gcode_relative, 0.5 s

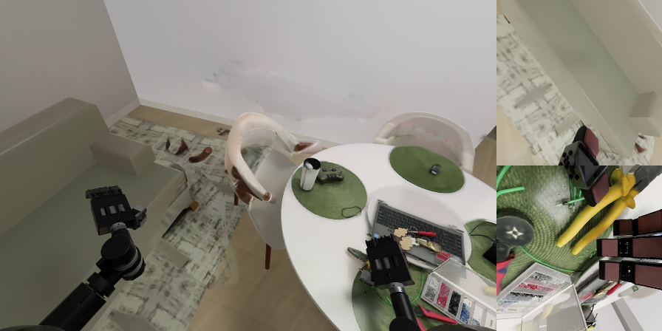R 481 -520 26, 55 28 -79, 60 -79 14, 31, tips -28 91 161, -20 144 170, -40 141 126, -37 159 100. L 607 486 139, 74 -19 -64, -19 -98 8, 122, tips -34 -91 164, 69 -223 214, 66 -250 188, 61 -267 155. Base. Camera 109 0 943, 71 -1 -71, 0 -100 1

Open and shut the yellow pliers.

T1 G91 G1 X0.3 Y1.6 Z29.9 A-0.2 B0.1 C0.1 S30.4
